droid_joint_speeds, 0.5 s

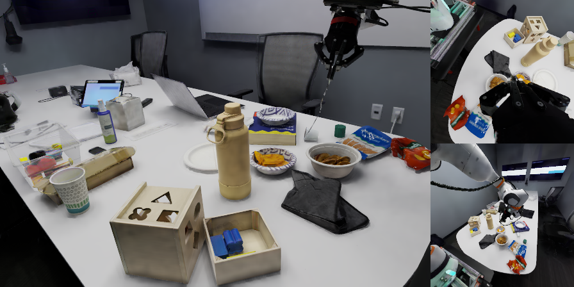R joints -29 17 -7 -115 27 105 18, 454 -194 297, -8 57 -81, 94 32 14, 4. Camera 99 554 491, 68 -60 -43, -69 -72 -9

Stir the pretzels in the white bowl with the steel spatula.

[-0.14, 0.06, 0.05, -0.26, 0.47, 0.27, -1.01, 1.00]
